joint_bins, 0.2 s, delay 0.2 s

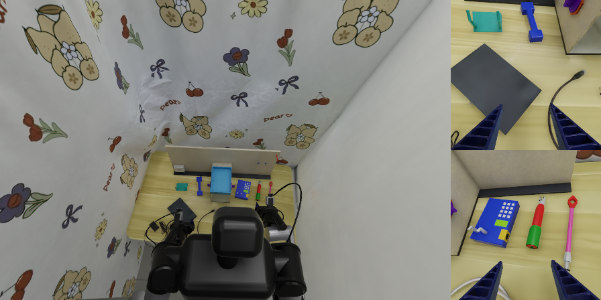R joints 18 -12 4 -136 -16 59 -85, 354 -211 116, 77 15 -62, 8 -99 -15, 59. L joints 42 16 -8 -144 16 46 87, 256 217 102, 73 -14 -67, -7 -99 13, 59. Camera -82 22 1413, 52 -1 -85, 2 -100 2

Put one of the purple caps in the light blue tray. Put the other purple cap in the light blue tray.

111 124 124 135 116 145 156 69 100 121 137 132 138 166 104 70
